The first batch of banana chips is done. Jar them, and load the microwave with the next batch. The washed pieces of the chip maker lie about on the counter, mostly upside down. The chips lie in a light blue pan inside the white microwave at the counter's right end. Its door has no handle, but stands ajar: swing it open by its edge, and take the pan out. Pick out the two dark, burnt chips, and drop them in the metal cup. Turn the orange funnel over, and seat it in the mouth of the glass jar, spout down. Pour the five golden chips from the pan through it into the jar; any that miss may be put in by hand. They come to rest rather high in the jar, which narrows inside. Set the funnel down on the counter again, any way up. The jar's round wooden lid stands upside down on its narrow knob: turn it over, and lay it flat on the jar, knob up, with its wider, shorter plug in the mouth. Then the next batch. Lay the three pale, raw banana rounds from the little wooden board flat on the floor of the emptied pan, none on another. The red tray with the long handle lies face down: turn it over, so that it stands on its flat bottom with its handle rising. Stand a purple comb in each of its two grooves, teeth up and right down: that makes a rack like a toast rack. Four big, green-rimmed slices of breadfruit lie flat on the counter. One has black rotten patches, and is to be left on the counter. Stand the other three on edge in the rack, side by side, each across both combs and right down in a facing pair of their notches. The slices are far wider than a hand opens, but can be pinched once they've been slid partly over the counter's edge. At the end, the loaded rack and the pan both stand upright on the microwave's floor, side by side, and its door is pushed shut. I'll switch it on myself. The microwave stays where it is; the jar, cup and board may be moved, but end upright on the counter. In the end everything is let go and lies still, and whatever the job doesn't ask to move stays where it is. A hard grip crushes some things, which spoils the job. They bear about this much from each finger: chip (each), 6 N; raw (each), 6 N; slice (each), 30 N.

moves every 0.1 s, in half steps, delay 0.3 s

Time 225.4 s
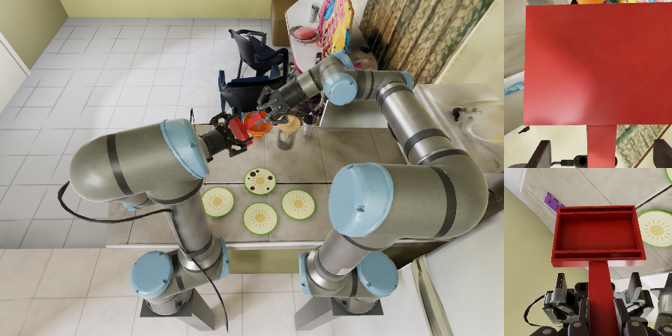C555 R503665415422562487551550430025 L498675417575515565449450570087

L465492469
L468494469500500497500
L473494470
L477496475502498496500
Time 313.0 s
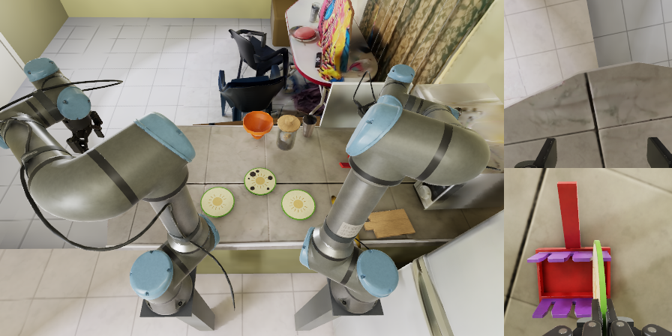C555 R623716439500600500463500593006 L364692405500600500516500599079

R500506500
R500508500
R500506500
R499504498
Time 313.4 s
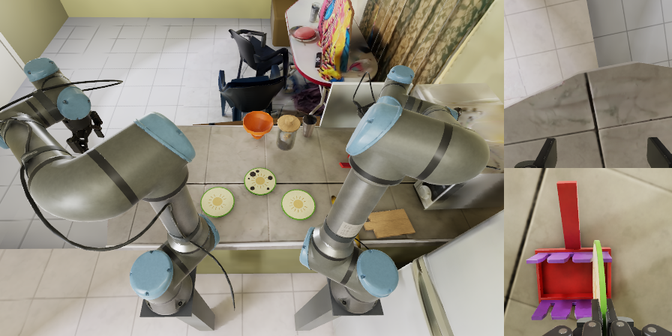C555 R623717439500600500463500593006 L364692405500600500516500599079

hold
hold
hold
R500500500500500500514
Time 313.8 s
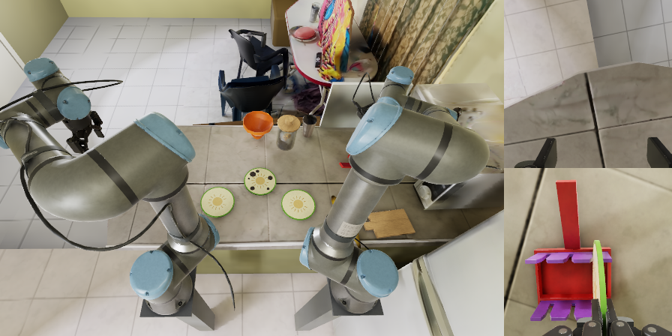C555 R623718439500600500464500593006 L364692405500600500516500599079

R500500500500500500513
R500488500500500500512
R500476500
R500464500
R501464502
